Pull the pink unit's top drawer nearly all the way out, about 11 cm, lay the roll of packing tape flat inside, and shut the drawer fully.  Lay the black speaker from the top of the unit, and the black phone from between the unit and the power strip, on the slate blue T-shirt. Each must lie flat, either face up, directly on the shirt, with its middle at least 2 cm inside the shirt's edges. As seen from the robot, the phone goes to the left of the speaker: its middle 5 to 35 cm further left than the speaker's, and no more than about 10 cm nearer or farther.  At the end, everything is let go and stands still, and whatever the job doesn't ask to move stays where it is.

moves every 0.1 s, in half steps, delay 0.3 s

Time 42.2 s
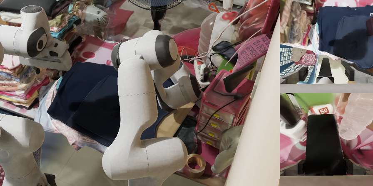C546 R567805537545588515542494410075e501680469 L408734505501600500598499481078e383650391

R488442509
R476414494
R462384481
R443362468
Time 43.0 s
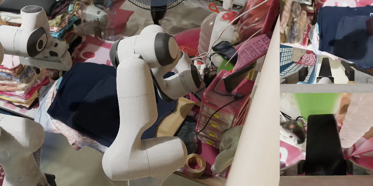C546 R567790540548587514538494408075e500672463 L408734505501600500598499481078e383650391

R391430459493458512490
R383436459492452515490
R395444465494458514490
R393444465494456514490
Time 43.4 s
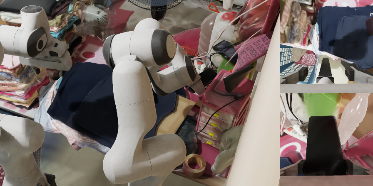C546 R557780537544588518547495412075e498662452 L408734505501600500598499481078e383650391

R392444468495454512490
R402448469495458512490
R398446468495458512490
R395444466495454512490
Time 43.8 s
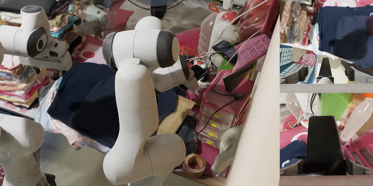C546 R544775535535591523564495423075e499655444 L408734505501600500598499481078e383650391

R406448468495460512490
R403452464495458512490
R399456463495456512490
R409460465497460511490
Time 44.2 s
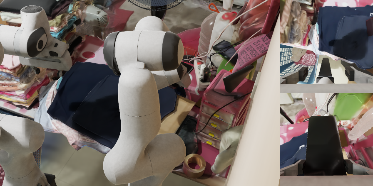C546 R531771534527592528578496437075e501652437 L408734505501600500598499481078e383650391

R405468464498460507490
R401472463499458504490
R405476464499460504490
R399482465501458504490
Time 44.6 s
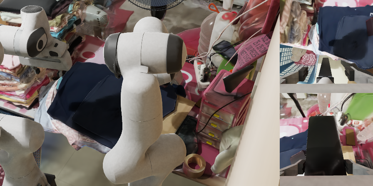C546 R520768532518594530588498453075e501649432 L408734505501600500598499481078e383650391

R395486465501456502490
R399488465501458502490
R395492465501458502490
R391492466502456501490
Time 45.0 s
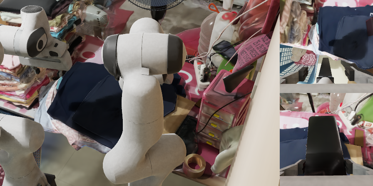C546 R507769531513594532595497470075e500649430 L408734505501600500598499481078e383650391

R398492468502458501490
R396496468502458501490
R396500468501456502490
R403500471501458502490
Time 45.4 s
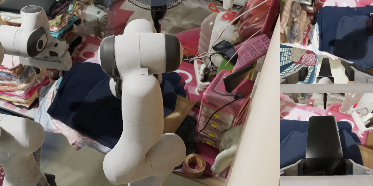C546 R494771528507594533599497489075e498649430 L408734505501600500598499481078e383650391

R401510473502456499490
R404520476502452499490
R422522482502460499490
R441542487502472499490
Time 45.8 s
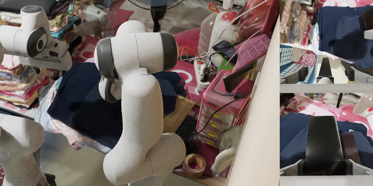C546 R480773525500594534600497509075e496649431 L408734505501600500598499481078e383650391

R459554493502482499490
R472544497502488499490
R475546501501490498490
R476540504502490499490
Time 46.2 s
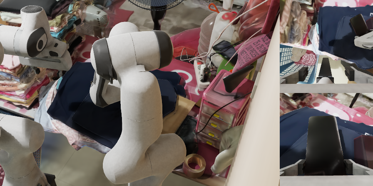C546 R471779523495594533597497522075e493651435 L408734505501600500598499481078e383650391

R477536506504492499490
R479528508504492499490
R479524506502492499490
R478518504502494499490
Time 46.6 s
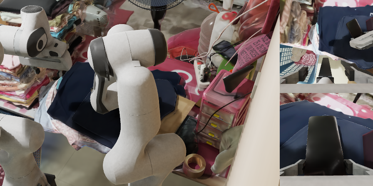C546 R470787523495594533597497524075e490655441 L408734505501600500598499481078e383650391

R478512504502494499490
R480508501504494501490
R479506500504494501490
R481506497502494501490
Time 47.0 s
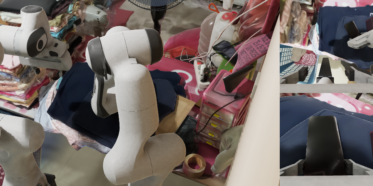C546 R470792523496594532597496524075e488658445 L408734505501600500598499481078e383650391

R482508495
R482506495
R482504495
R482504495
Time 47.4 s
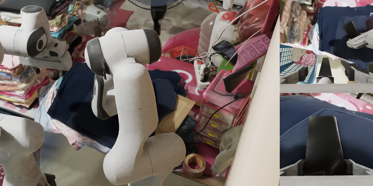C546 R470793523495594533597496525075e487659447 L408734505501600500598499481078e383650391

R482504495
R482502495
R482502495
R482502495
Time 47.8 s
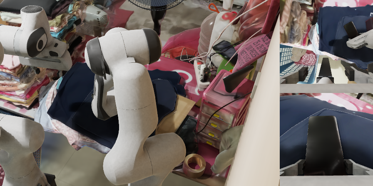C546 R470794523495594534597496525075e487659447 L408735505501600500598499481078e383650391

R482502495
R484502496
R489502497
R493502498
R493502498
R495502497
R495502497
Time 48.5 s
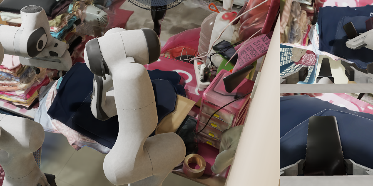C546 R469794523494594534596496526075e486660447 L408734505501600500598499481078e383650391

hold
hold
hold
hold
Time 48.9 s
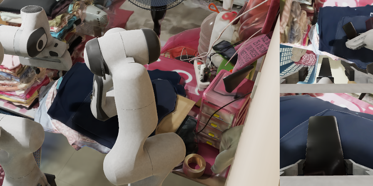C546 R468794523494594534596496527075e486660447 L408734505501600500598499481078e383650391

R500502500500502500514
hold
hold
hold
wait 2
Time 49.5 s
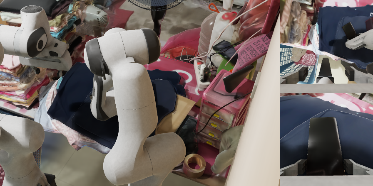C546 R468794523494594534596496527075e486660447 L408734505501600500598499481078e383650391

R503482497
R503462495
R503418497
R503374497
R538352479496510499500
R572346460492518500500
R572380453492516502500
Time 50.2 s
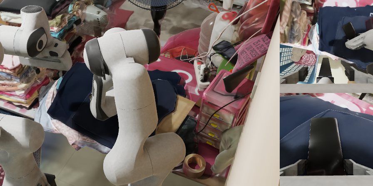C546 R467789523494594533596496527076e489656442 L408734505501600500598499481078e383650391

R587416439490518503500
R591448430489520505500
R597466424486520504500
R578470437490516503500
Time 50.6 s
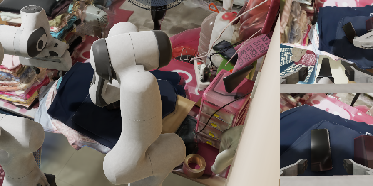C546 R473775522497595530598496520076e494650431 L408734505501600500598499481078e383650391

R581466438490516503500
R584462437491518505500
R595460430489520505500
R577460440491516507500
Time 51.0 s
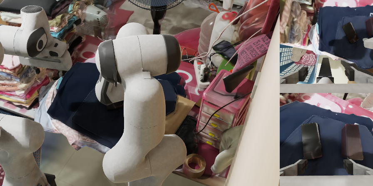C546 R485774515500597524599497510076e499646423 L408734505501600500598499481078e383650391

R578460435491516507500
R578460431491518507500
R588462426489520507500
R571464435491516507500
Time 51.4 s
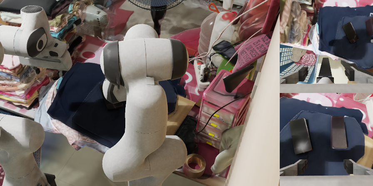C546 R495772510502598519600497502076e502645418 L408734505501600500598499481078e383650391

R571464433491516507500
R572466428491516507500
R580468422491518507500
R564470431493514506500
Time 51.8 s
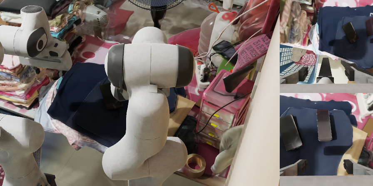C546 R507770503503599512600498491076e506644412 L408735505501600500598499481078e383650391

R564474424491516507500
R562478417489518507500
R560480417489520507500
R562484408486528508500
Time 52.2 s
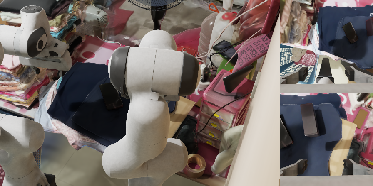C546 R516769498503600507598498482076e508643407 L408735505501600500598499481078e383650391

R558486403482534511500
R540486419486526510500
R537490415486528510500
R533494410485532512500
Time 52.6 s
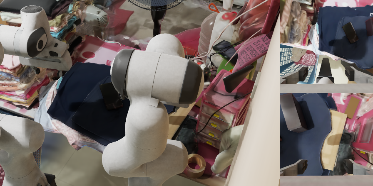C546 R525770488501600497595498469076e509643402 L408735505501600500598499481078e383650391

R524494421489528511500
R527496416487530512473
R529498409485534512473
R520496422489528511486
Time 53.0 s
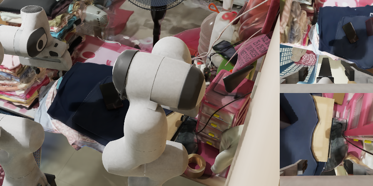C546 R532772479497599487589497455076e510643400 L408735505501600500598499481078e383650391

R522506421489528511508
R523516417487528512500
R513514432490522509500
R514528438493512506500
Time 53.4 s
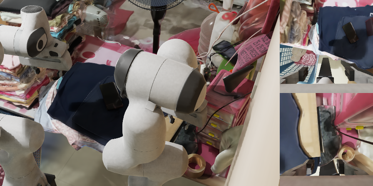C546 R538774469491597478581494442049e511643399 L408735505501600500598499481078e383650391

R512538447497504503500
R512544451496502501500
R508536462
R507534467
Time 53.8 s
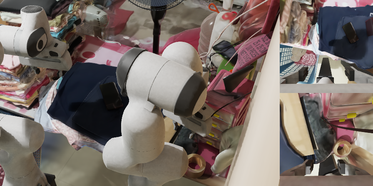C546 R541777463488596475577493436049e511643400 L408735505501600500598499481078e383650391

R509530471501498502500
R509528471
R507526471
R505524472502498501500
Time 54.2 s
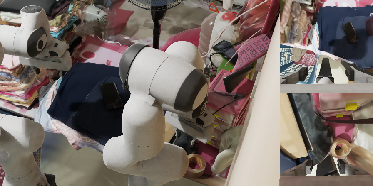C546 R543782459489596473576491436049e512643404 L408735505501600500598499481078e383650391

R505520474
R503518474
R503518474
R504514476
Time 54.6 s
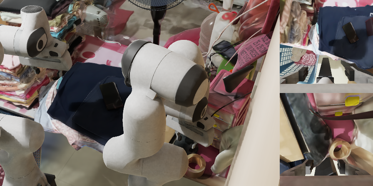C546 R544786458490596473576489436049e513644408 L408735505501600500598499481078e383650391

R502510477
R500504479501496504500
R499502482502496506500
R500500484504496505500
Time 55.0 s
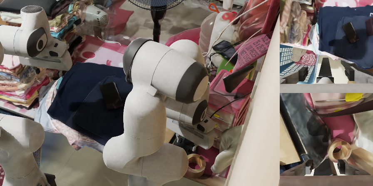C546 R544788457491596472576489436049e514644410 L408735505501600500598499481078e383650391

R498500484504498505500
R498500484
R497498488
R495496495
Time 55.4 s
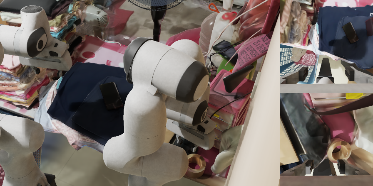C546 R545788455490595472577489437049e514644411 L408735505501600500598499481078e383650391

R494494502
R495492504
R495492504
R495492504
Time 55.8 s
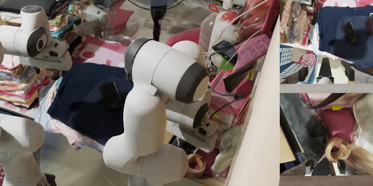C546 R545789454489595472577490437049e514644410 L408735505501600500598499481078e383650391

R495494504
R494494502
R496496501
R496498499
hold
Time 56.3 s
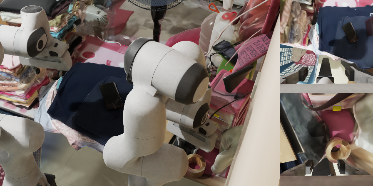C546 R545788454490596473577491437049e514644409 L408735505501600500598499481078e383650391

hold
hold
hold
hold
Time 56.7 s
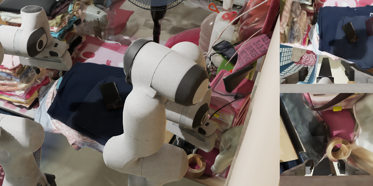C546 R544788454489596474577492437049e514644408 L408735505501600500598499481078e383650391

R501520496501498502494
R502540491501498504494
R504540491
R507552488500500500500
R509558489
R510554491
